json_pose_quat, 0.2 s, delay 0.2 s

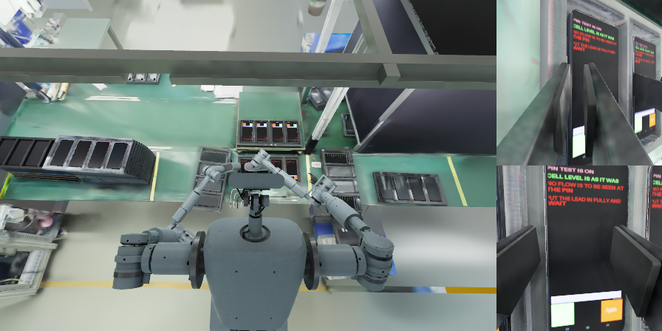R 567 -65 33, 33 -16 -93, 0 -99 17, 55. L 568 76 42, 40 -54 -74, -1 -81 58, 9. Camera -21 24 1359, 42 0 -91, 1 -100 1
{"right": {"position": [0.567, -0.065, 0.033], "rotation": [0.083, 0.982, 0.012, 0.169], "gripper": 0.055}, "left": {"position": [0.568, 0.076, 0.042], "rotation": [0.302, 0.931, 0.058, 0.197], "gripper": 0.009}}

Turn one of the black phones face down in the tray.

{"right": {"position": [0.567, -0.064, 0.027], "rotation": [0.077, 0.982, 0.012, 0.173]}, "left": {"position": [0.567, 0.077, 0.040], "rotation": [0.292, 0.935, 0.058, 0.193], "gripper": 0.010}}
